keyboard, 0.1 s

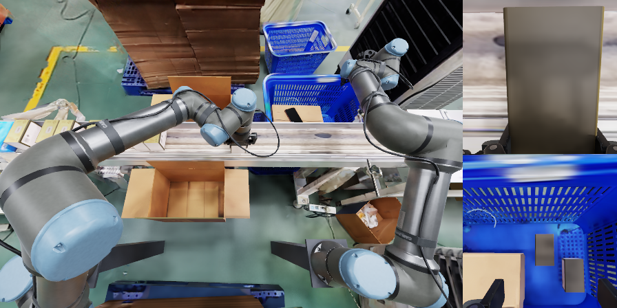R 683 821 784, 0 96 28, 100 0 0, 88. L 40 753 361, 0 100 0, 100 0 0, 68. Camera 816, 1 92 39, 100 -1 0

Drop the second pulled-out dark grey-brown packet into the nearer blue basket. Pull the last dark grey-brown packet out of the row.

L> x18
